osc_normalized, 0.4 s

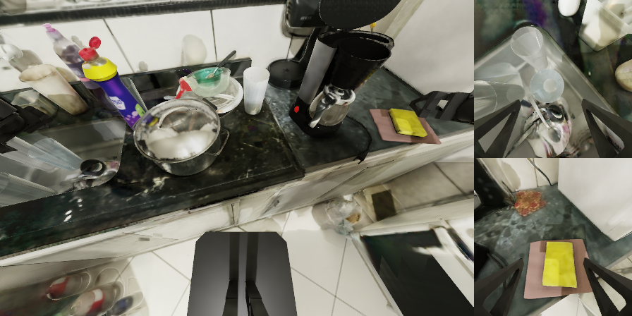R 581 -562 267, 81 -14 -58, -17 -99 0, 99. L 523 694 198, 18 49 -85, 92 -39 -3, 99. Base. Camera 217 24 579, 51 0 -86, 0 -100 0

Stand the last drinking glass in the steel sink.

[-0.004, 0.015, 0.001, -0.003, -0.002, 0.008, -1.00, 0.133, -0.278, 0.224, -0.104, 0.120, -0.266, -1.00, 0.000, 0.000, 0.000]
